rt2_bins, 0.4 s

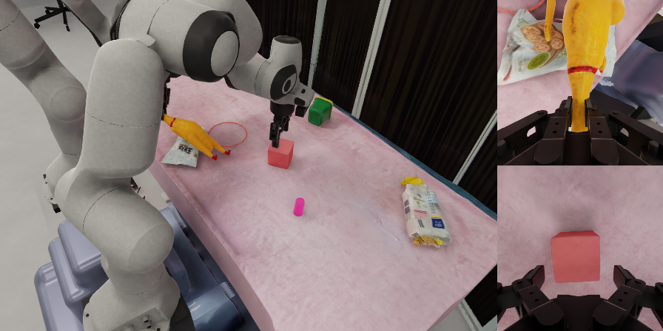R 555 -13 107, 0 0 -100, -82 -57 0, 85. L 276 291 123, -20 -31 -93, -63 -69 36, 14. Camera -1 -704 843, 38 60 -70, 84 -54 0

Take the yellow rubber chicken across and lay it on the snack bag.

0 128 128 128 128 128 128 1 128 128 128 128 128 128 254
